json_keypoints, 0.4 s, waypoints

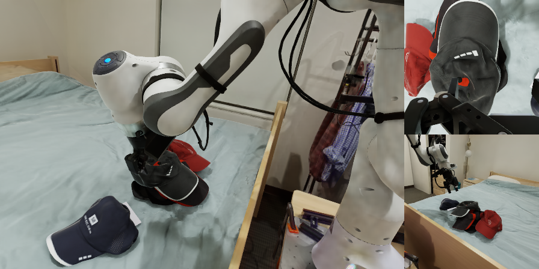R 549 35 204, 4 -48 -88, 5 88 -48, 88. Camera 193 529 578, 36 -84 -42, -90 -43 10
{"arm": {"points": [543.7, 92.4, 309.3, 545.7, -12.2, 229.6, 551.4, 82.5, 178.4]}}

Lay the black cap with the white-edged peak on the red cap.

{"arm": {"points": [611.3, 61.6, 249.8, 612.4, -43.2, 170.3, 616.6, 51.5, 118.7]}}
